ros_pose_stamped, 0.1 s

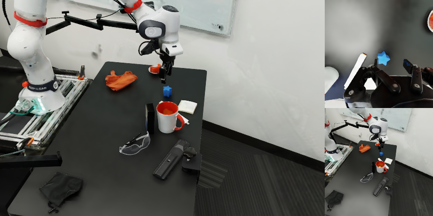R 529 197 85, -5 2 -100, 17 99 1, 73. Camera 725 -924 819, -15 76 -63, 98 19 0
pose: {position: {x: 0.5291, y: 0.1968, z: 0.0851}, orientation: {x: -0.085, y: -0.996, z: -0.006, w: 0.025}}
gripper: {position: 0.0726}

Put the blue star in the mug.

pose: {position: {x: 0.5326, y: 0.1917, z: 0.0811}, orientation: {x: -0.073, y: -0.997, z: -0.003, w: 0.016}}
gripper: {position: 0.0718}
